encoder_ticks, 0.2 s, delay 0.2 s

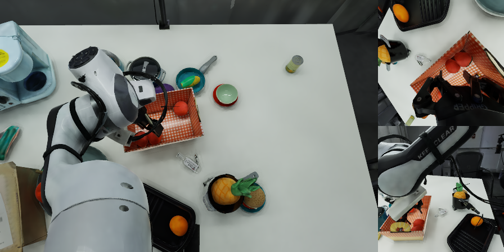R joints 16 46 -5 -77 -7 109 52, 662 102 79, -21 -23 -95, 56 77 -31, 67. Camera 450 0 782, 29 -3 -96, -11 -99 0
2234,2572,1986,1166,1963,3290,2640,67

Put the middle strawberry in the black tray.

2224,2598,1985,1131,1963,3368,2642,67
